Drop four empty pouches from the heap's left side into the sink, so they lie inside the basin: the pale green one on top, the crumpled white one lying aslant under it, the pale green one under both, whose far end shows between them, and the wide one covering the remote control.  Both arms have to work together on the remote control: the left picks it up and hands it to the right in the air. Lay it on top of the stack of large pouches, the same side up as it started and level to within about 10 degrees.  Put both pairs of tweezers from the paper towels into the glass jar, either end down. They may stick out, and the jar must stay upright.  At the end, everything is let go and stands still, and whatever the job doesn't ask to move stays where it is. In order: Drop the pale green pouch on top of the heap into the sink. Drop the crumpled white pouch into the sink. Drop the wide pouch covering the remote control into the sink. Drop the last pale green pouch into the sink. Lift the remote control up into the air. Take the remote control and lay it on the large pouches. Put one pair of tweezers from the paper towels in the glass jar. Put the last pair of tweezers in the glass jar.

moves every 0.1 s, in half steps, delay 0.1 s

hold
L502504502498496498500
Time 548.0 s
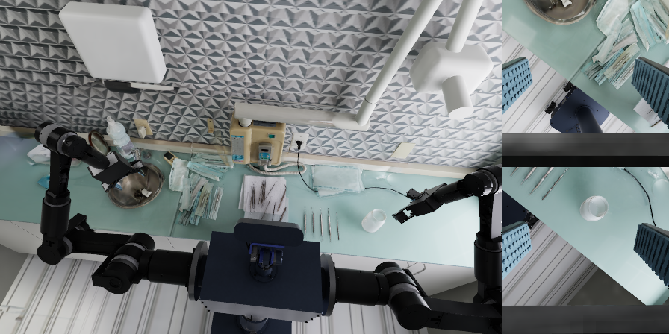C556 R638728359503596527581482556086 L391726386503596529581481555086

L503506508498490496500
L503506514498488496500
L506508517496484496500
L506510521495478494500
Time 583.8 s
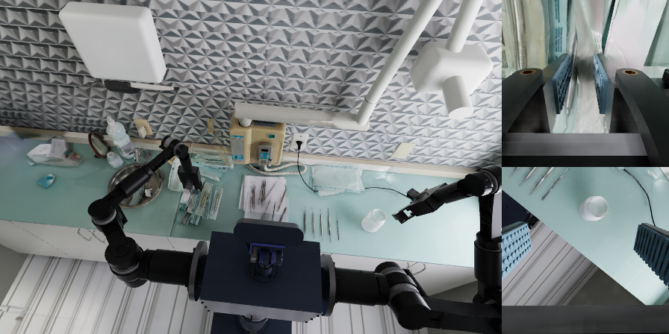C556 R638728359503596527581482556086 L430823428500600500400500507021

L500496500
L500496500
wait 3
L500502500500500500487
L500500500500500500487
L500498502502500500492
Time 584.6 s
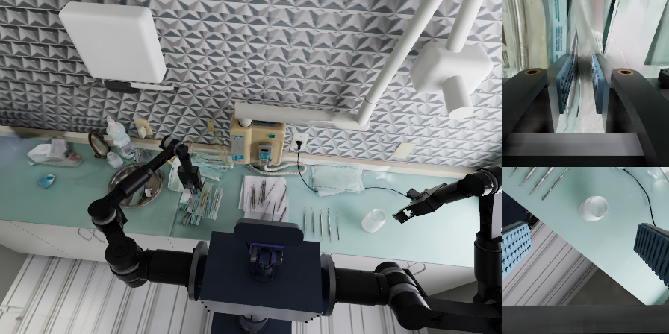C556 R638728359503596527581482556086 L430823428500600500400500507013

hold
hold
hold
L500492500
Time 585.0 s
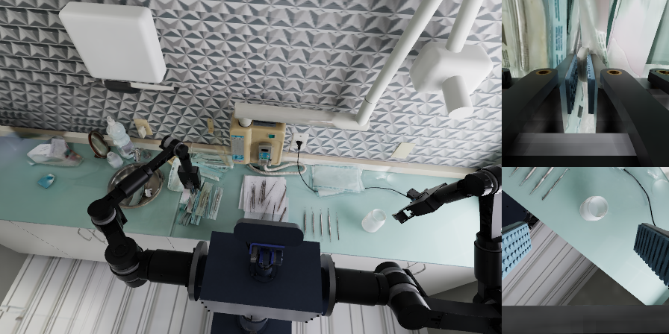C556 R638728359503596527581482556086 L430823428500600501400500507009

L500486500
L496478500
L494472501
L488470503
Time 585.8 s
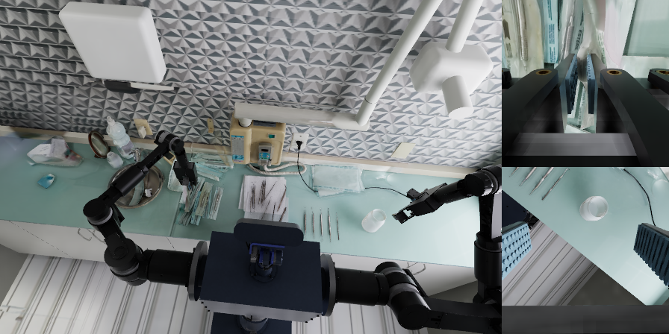C556 R638728359503596527581482556086 L427815429499600501400499506009

hold
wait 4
L490500505
L466498522
L432496539498502500500
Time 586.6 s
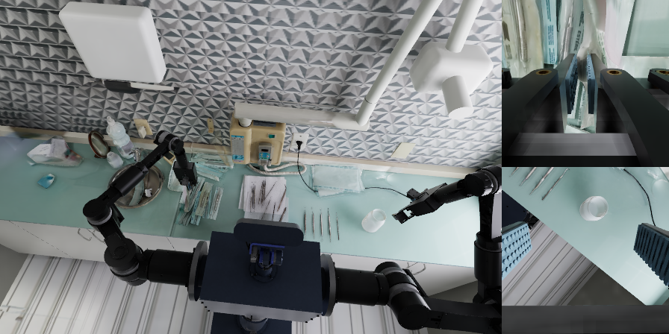C556 R638728359503596527581482556086 L425815430500600501400500508009

L397494549
L371492552500500500500
L352490548500502502500
L339488539
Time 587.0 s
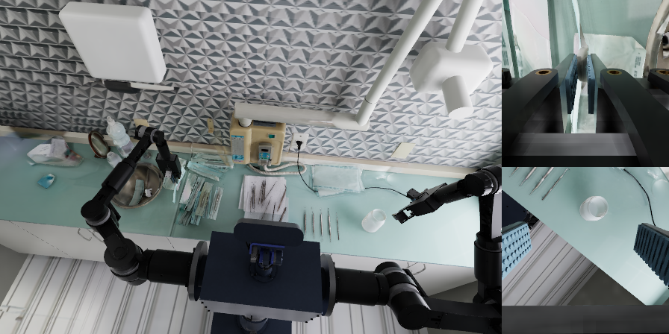C556 R638728359503596527581482556086 L401813440499600500401499511009

L336486525500502500500
L342488510
L357488501500500498500
L381488492
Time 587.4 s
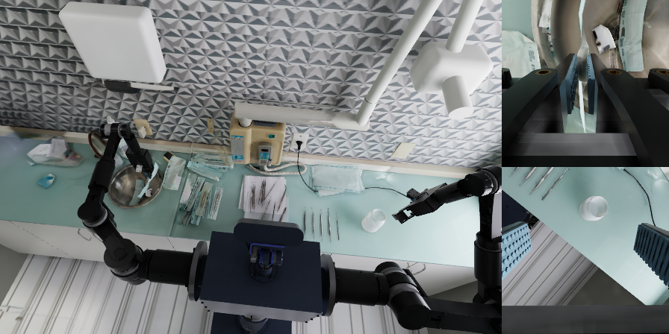C556 R638728359503596527581482556086 L367811445499600500401499514009

L410492489502500498500
L447496491
L479498496
hold
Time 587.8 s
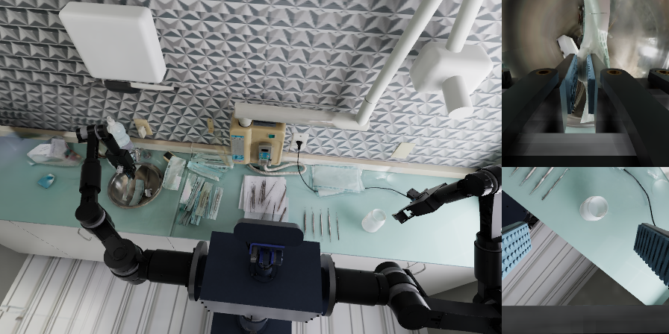C556 R638728359503596527581482556086 L349809442500600500401500513009

hold
hold
hold
hold
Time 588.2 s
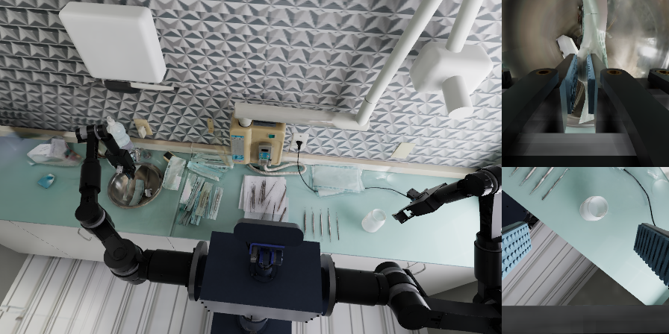C556 R638728359503596527581482556086 L349809442500600500401500513009

hold
hold
hold
hold
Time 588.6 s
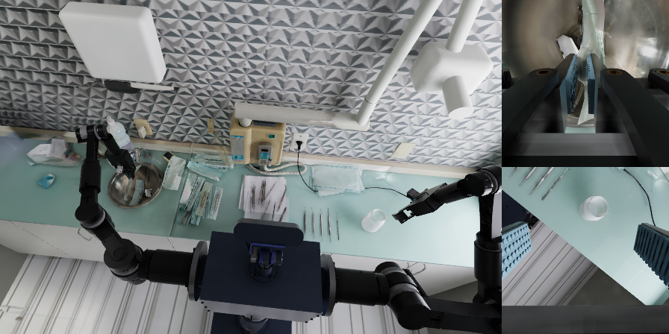C556 R638728359503596527581482556086 L349809442500600500401500513009

hold
hold
hold
hold
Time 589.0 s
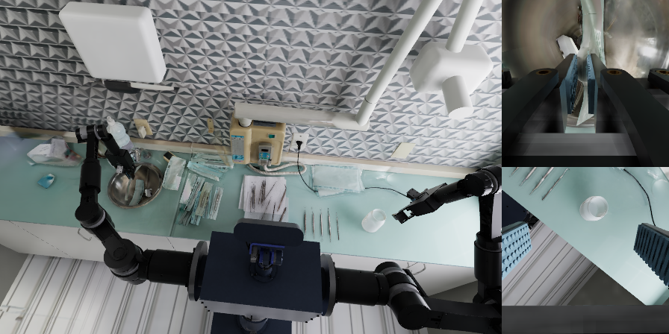C556 R638728359503596527581482556086 L349809442500600500401500513009

hold
hold
hold
hold
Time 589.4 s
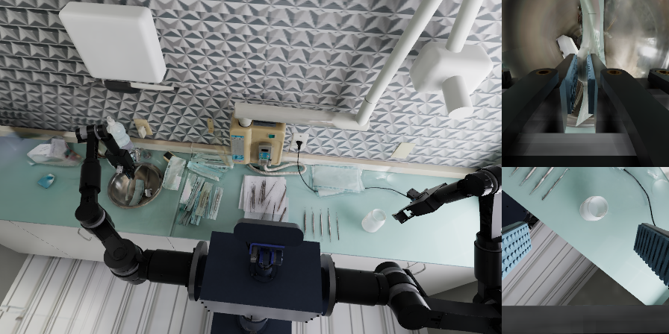C556 R638728359503596527581482556086 L349809442500600500401500513009

hold
hold
hold
hold
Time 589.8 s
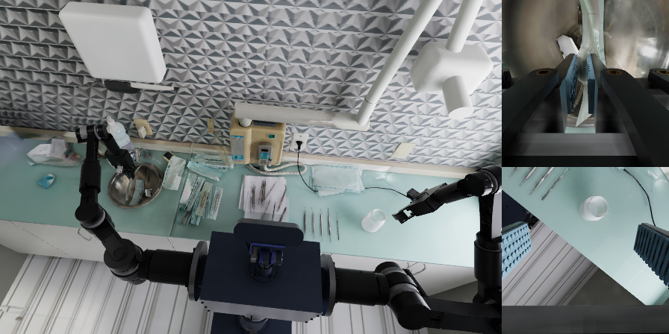C556 R638728359503596527581482556086 L349809442500600500401500513009

hold
hold
hold
hold
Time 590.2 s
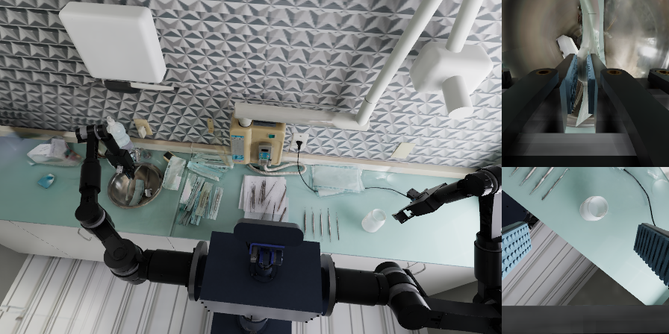C556 R638728359503596527581482556086 L349809442500600500401500513009

hold
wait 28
L500500500500500500515
L500500500500500500515
L502500500500500500511
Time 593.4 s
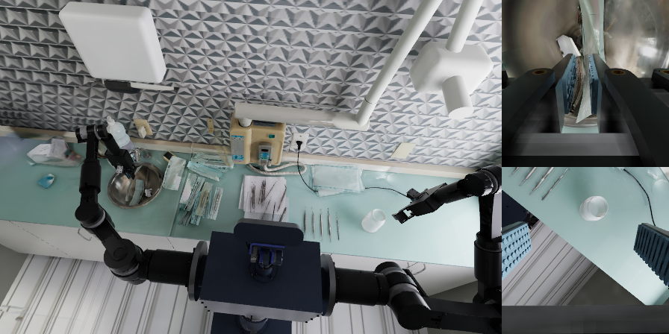C556 R638728359503596527581482556086 L349809442500600500401500513016

hold
hold
hold
hold
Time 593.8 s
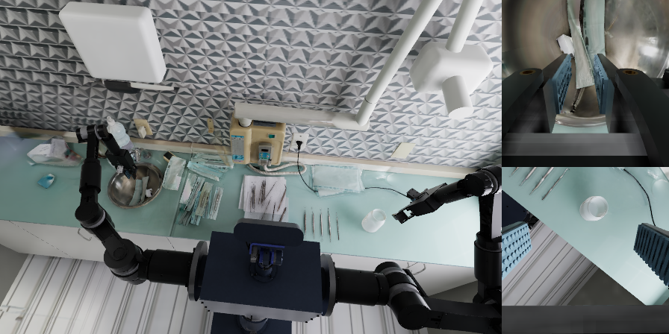C556 R638728359503596527581482556086 L350809442500600500401500513021

L519474508500488500500
L540448514500476500500
L546438517500488500500
L546440517
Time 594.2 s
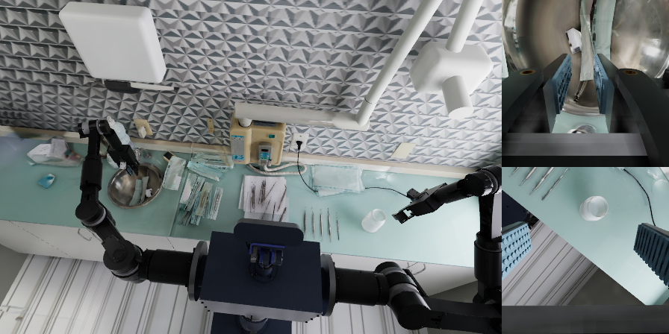C556 R638728359503596527581482556086 L355802444500600500400500503021

L546440519
L546440519
L527466511
L506492503
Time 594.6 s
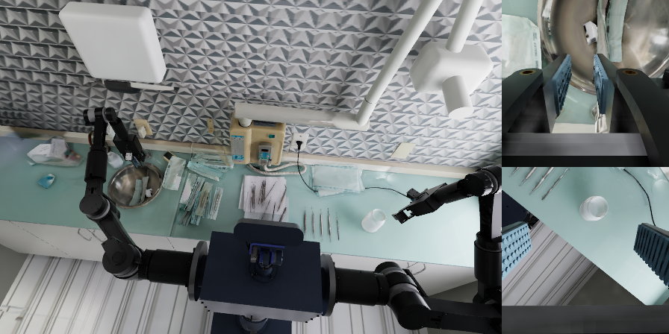C556 R638728359503596527581482556086 L365790448500600500400500504021

hold
hold
hold
L528532515
L593608547500500502500
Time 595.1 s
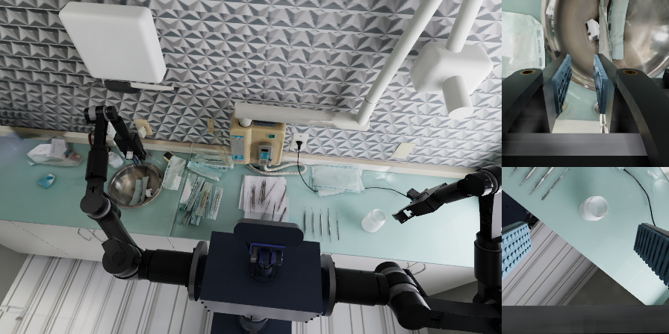C556 R638728359503596527581482556086 L366790449500600501400500503021

L646664555
L630640533
L561564510
L512512501
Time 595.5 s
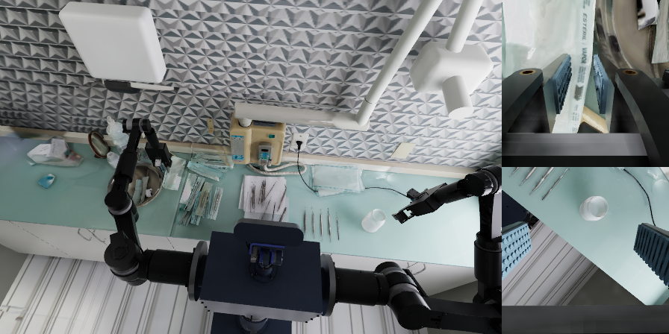C556 R638728359503596527581482556086 L390817457500600500400500504021

hold
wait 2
L498502500500502498500
L498504500500504498500
L498504500500506500500
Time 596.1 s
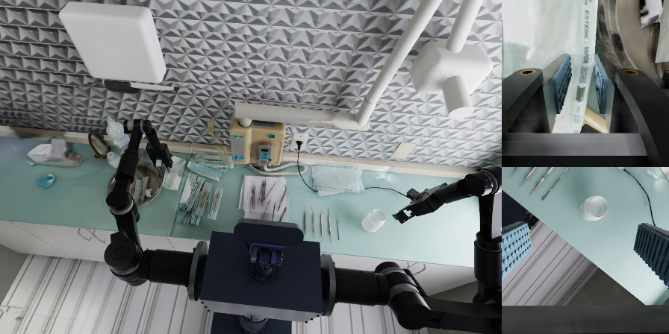C556 R638728359503596527581482556086 L389817458500600500400500504021

L496504500500506500500
L498504500500506500500
L498504500500506500500
L498504500500506500500
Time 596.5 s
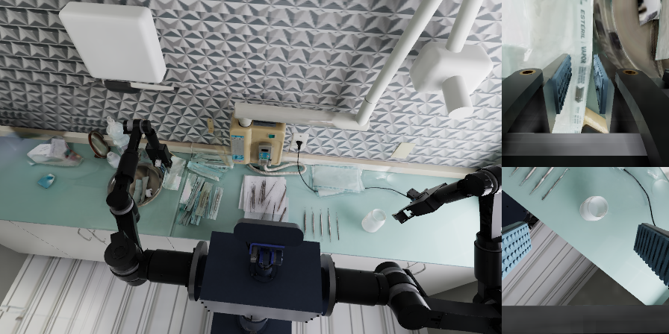C556 R638728359503596527581482556086 L389818458500600500400500509021

L498504500500506500500
L498506500
L500506502
L500504500
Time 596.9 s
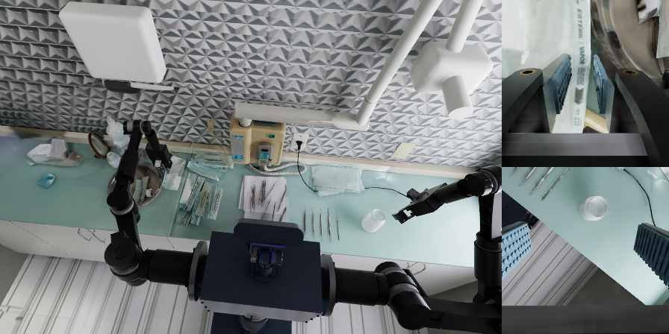C556 R638728359503596527581482556086 L389819458500600500401500511021

L500504500
L500506500
L500506500
L500504500
